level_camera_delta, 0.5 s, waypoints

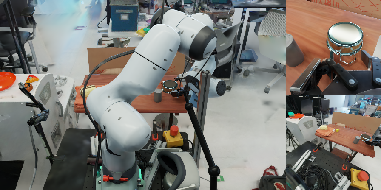R 191 825 1134, -45 55 70, 84 1 54, 61. Camera 845, 0 60 80, 100 0 0

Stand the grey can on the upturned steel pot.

R498448492483495486514
